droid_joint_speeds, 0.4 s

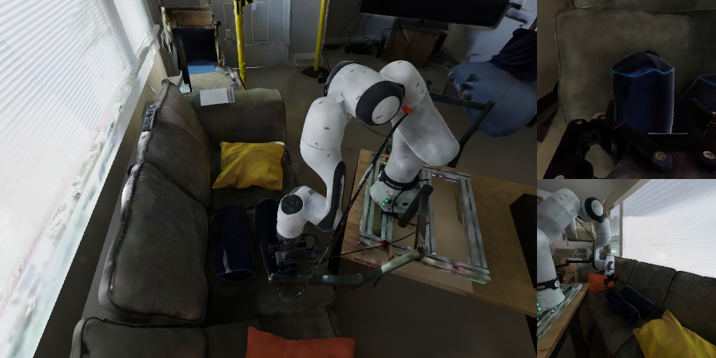R joints 33 41 9 -133 -31 174 129, 319 352 393, -2 3 -100, 85 52 0, 87. Camera 225 790 1360, 24 -62 -75, -93 -36 0

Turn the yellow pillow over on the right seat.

[0.07, 0.04, -0.14, -0.04, -0.37, -0.16, -0.10, 0.00]
